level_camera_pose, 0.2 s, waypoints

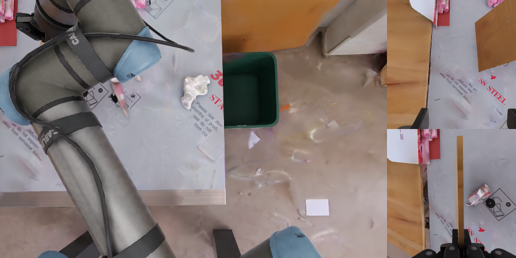R -320 534 222, -59 81 -3, 81 59 3, 6. L -582 444 -72, -1 88 47, 100 0 2, 88. Camera 1320, -3 100 7, 100 3 0
R420633305441581497581559503006 L354611232499588547600500502088

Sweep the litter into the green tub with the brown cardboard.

R409637314446584498584554501000
